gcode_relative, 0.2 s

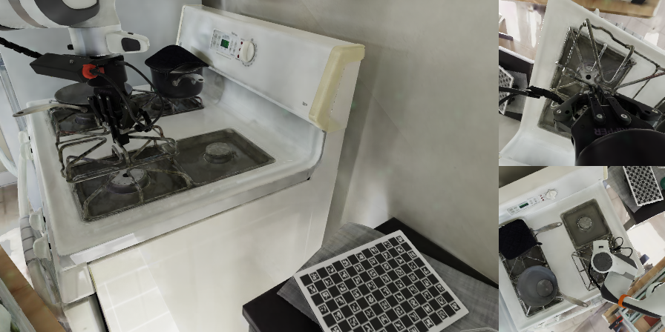R 365 127 90, -2 -9 -100, -14 99 -8, 16. Camera 70 -466 410, 66 53 -53, 65 -76 4

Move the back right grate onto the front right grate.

G91 G1 X-10.5 Y4.9 Z-5.6 A-0.9 B-0.4 C0.0 S0.3
